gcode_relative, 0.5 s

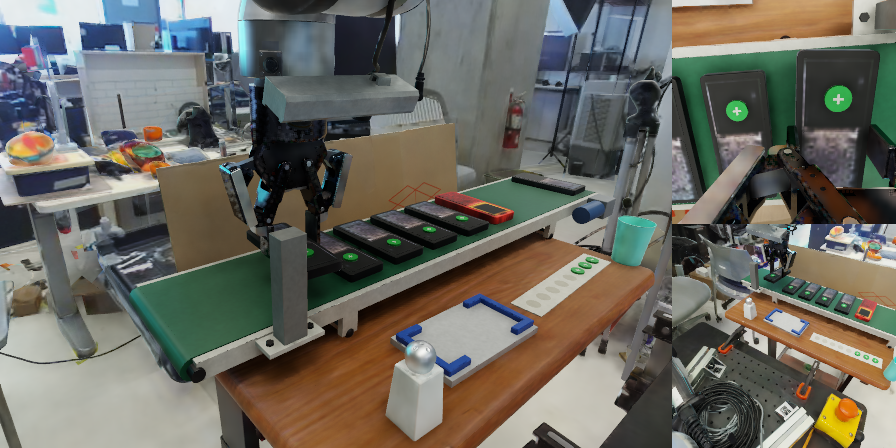R 632 202 100, 1 0 -100, 1 100 0, 53. Camera 251 422 295, 75 -55 -37, -59 -81 2

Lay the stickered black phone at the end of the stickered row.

G91 G1 X0.0 Y-6.2 Z-20.0 A-0.1 B0.1 C-0.8 S34.8
